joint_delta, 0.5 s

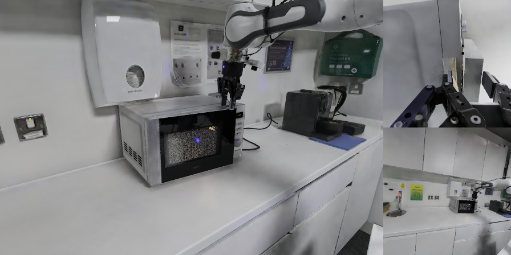R joints 4 14 -12 -85 2 107 -79, 666 -75 262, 12 -5 -99, -94 31 -13, 48. Camera 193 644 442, 64 -70 -30, -74 -68 0

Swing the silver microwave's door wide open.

R500501500485500513500501
